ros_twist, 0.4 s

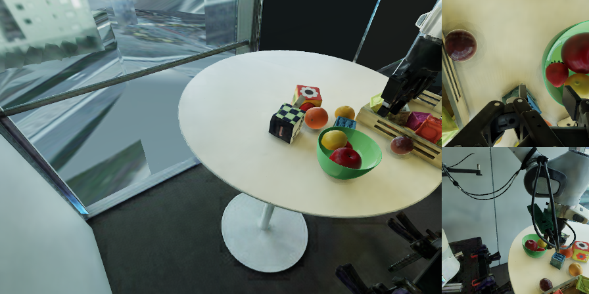R 470 -152 161, 2 18 -98, 15 97 18, 43. Camera 322 443 506, 57 -39 -72, -56 -83 0

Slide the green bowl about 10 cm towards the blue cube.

twist: {linear: {x: 0.000, y: -0.001, z: 0.005}, angular: {x: 0.00, y: -0.01, z: 0.01}}
gripper: {position: 0.088}
